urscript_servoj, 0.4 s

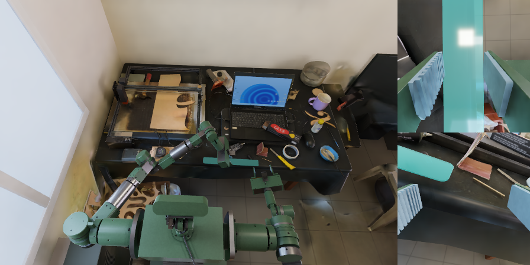R joints 76 -66 -79 -136 17 55 -5, 401 -408 24, 93 -1 -36, 10 -95 29, 86. L joints 10 116 140 46 -62 -91 -153, 438 -223 40, 0 -42 -91, -100 1 0, 38. Camera -133 -45 1214, 54 0 -84, 3 -100 2
servoj([1.3340, -1.1477, -1.3719, -2.3705, 0.2969, 0.9532, -0.0867]) # right
rq_move(1) # right
servoj([0.1785, 2.0236, 2.4462, 0.8059, -1.0832, -1.5849, -2.6624]) # left
rq_move(143) # left

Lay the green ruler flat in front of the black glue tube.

servoj([0.2120, 2.0198, 2.4692, 0.8107, -1.0736, -1.5557, -2.6542]) # left
rq_move(177) # left
